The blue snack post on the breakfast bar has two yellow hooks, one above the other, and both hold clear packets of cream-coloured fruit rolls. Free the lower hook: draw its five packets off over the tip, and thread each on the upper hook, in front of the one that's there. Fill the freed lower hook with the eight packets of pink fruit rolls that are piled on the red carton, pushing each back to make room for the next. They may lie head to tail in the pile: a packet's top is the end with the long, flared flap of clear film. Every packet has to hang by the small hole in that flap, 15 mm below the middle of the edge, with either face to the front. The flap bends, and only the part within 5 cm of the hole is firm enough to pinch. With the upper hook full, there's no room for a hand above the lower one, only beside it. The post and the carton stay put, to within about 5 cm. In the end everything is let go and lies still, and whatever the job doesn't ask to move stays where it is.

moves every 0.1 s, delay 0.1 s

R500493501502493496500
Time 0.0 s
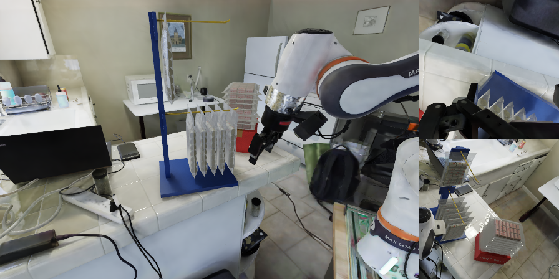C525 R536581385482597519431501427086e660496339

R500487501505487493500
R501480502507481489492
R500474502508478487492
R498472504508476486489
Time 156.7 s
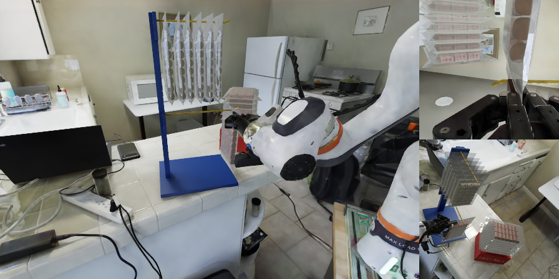C525 R520556420476500597403500476005e636492341

R502497500
R503497501
R503497500
R503497500
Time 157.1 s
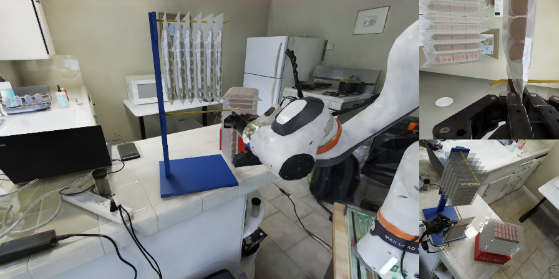C525 R520556420476500597403500476005e636492341

R503497500
R503497500
R503498500
R503498500
R503498500
R502498500
R502499500
hold
R502501500
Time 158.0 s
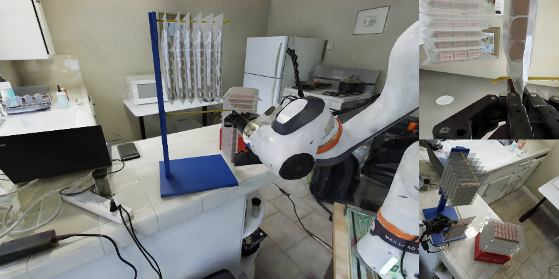C525 R520554420477499597403500477005e636492341

R501502500
R501502500
R501502500
R501502500
R501502500
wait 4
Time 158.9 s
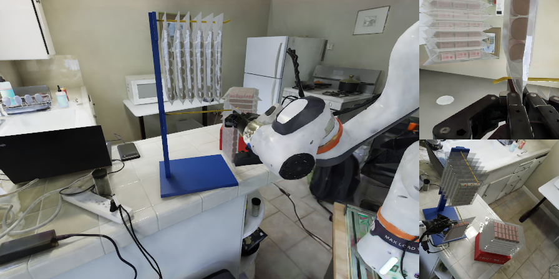C525 R521555421477500597403500477005e636492341

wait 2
R495500498
R492500497
R480501495
R469501492
R456501489
R447502489
R451504492
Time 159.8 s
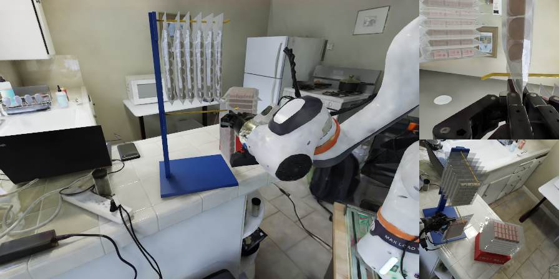C525 R514554417476499597403500476005e632492344

R446505493
R444504492
R450504493
R448505492
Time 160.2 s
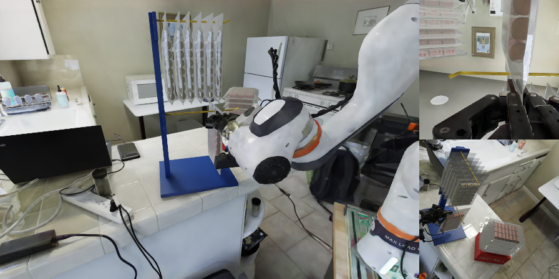C525 R503554415476500597403500476005e621492353

R445505491
R451505491
R448505489
R446505489
